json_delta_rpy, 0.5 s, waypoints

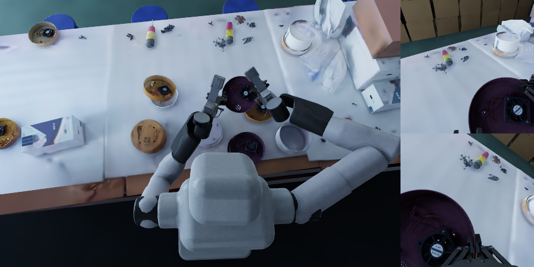R 538 -188 214, 78 11 -62, 41 -83 37, 4. L 494 -26 219, 78 -33 -53, -40 -92 -2, 29. Camera -10 60 1136, 32 1 -95, -3 -100 -2

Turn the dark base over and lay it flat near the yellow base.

{"right": {"position": {"x": 0.0, "y": 0.1, "z": 0.2}, "rotation": {"roll": 0.1, "pitch": 0.0, "yaw": 0.0}, "grip": 0.00}, "left": {"position": {"x": 34.9, "y": -18.5, "z": -31.6}, "rotation": {"roll": -0.5, "pitch": -2.1, "yaw": 0.2}, "grip": 0.40}}
